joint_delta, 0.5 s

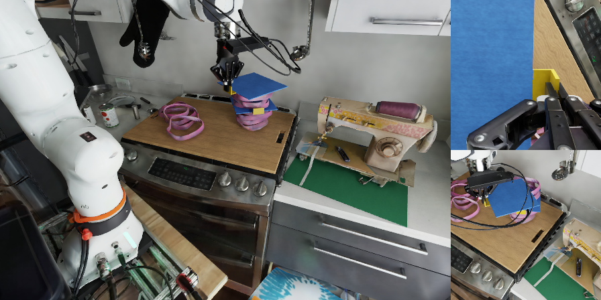R joints 6 -7 -4 -122 2 117 -78, 521 31 337, 1 3 -100, -98 20 -1, 5. Camera -78 -518 646, 59 56 -59, 68 -73 -2

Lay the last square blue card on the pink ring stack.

R524627518684494425591495
